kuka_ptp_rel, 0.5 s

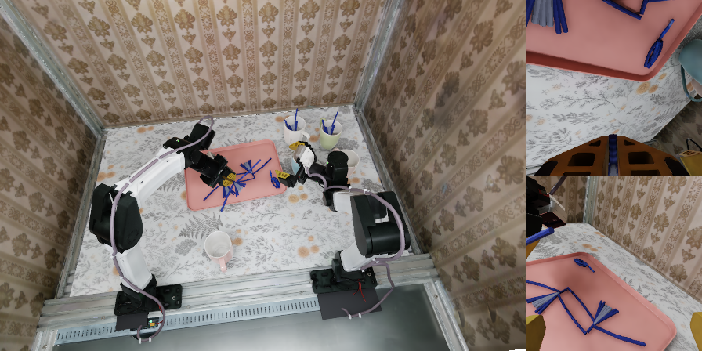R joints 0 85 28 50 -51 -18, 355 -161 183, 60 80 -9, 79 -57 22, 92. L joints -33 106 88 -51 29 -70, 324 23 142, 2 -57 -82, 57 -67 48, 3. Camera -192 -49 961, 54 -4 -84, -10 -100 -2

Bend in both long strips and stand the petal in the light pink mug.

R: PTP_REL {A1 7.92, A2 4.07, A3 -2.14, A4 13.72, A5 -3.01, A6 -0.94}
R: GRIP(93.0)
L: PTP_REL {A1 2.25, A2 -8.47, A3 -9.73, A4 7.18, A5 7.56, A6 -12.22}
L: GRIP(0.0)
